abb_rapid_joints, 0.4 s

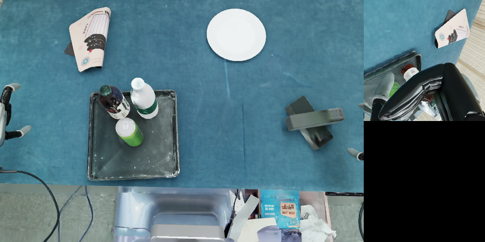R joints 4 -64 4 -95 -88 88 -6, 330 -394 225, 39 65 -65, 87 -3 49, 98, tips -40 76 130, -44 161 132, -49 80 93, -60 80 76, -71 82 58. L joints -7 -74 -5 -82 85 87 6, 350 438 194, 57 -40 -72, 80 6 60, 99, tips 21 64 142, 33 153 149, 41 67 105, 50 71 82, 66 73 70. Camera 160 12 866, 26 2 -97, 5 -100 -1
T_ROB_R: MoveAbsJ [4.5,-63.6,3.5,-95.4,-87.6,87.7,-6.4], vmax, fine, tool0;
T_ROB_R: g_MoveTo 98.0;
T_ROB_R: Set_thumb [-39.6,75.6,129.8];
T_ROB_R: Set_index [-44.2,160.6,132.4];
T_ROB_R: Set_middle [-49.2,79.7,92.9];
T_ROB_R: Set_ring [-60.1,80.4,75.9];
T_ROB_R: Set_little [-70.6,82.2,57.9];
T_ROB_L: MoveAbsJ [-7.3,-74.3,-5.0,-82.1,84.5,87.3,6.1], vmax, fine, tool0;
T_ROB_L: g_MoveTo 99.0;
T_ROB_L: Set_thumb [21.2,64.5,142.0];
T_ROB_L: Set_index [32.6,153.1,149.4];
T_ROB_L: Set_middle [41.2,67.3,105.3];
T_ROB_L: Set_ring [49.9,71.4,81.7];
T_ROB_L: Set_little [65.5,72.7,70.2];

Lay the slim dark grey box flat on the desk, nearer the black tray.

T_ROB_R: MoveAbsJ [7.6,-62.5,3.5,-97.0,-84.7,82.7,-11.6], vmax, fine, tool0;
T_ROB_R: g_MoveTo 74.7;
T_ROB_R: Set_thumb [-37.6,83.8,124.7];
T_ROB_R: Set_index [-46.8,147.9,134.3];
